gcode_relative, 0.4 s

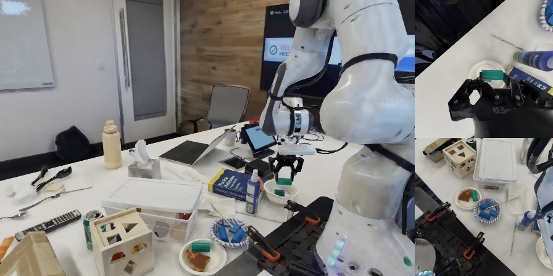R 362 -333 127, -6 1 -100, 67 74 -4, 60. Camera -105 556 632, 69 -65 -33, -68 -74 3

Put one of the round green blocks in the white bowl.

G91 G1 X4.0 Y-8.6 Z-42.5 A6.7 B-2.2 C-2.5 S20.6
